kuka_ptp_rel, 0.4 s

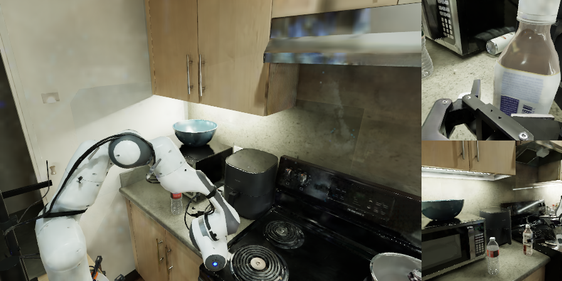R joints -9 31 -25 -129 107 98 27, 586 -116 119, 74 63 -22, 65 -76 0, 85. Camera -125 -718 852, 70 62 -35, 67 -75 0

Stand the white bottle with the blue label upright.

PTP_REL {A1 -0.26, A2 -0.25, A3 0.36, A4 -0.21, A5 0.22, A6 0.28, A7 -0.22}
GRIP(88.3)
